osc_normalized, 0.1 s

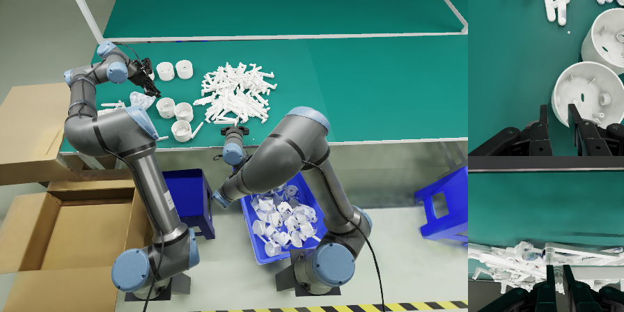R 643 -28 58, 84 -7 -54, 5 100 -5, 11. L 822 357 99, 5 -46 -89, -97 -23 7, 22. Camera -91 -3 1043, 50 -1 -87, -3 -100 0

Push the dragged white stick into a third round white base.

[-0.009, -0.004, -0.058, 0.011, -0.031, -0.004, 0.99, 0.000, 0.000, 0.000, 0.000, 0.000, 0.000, 0.50]
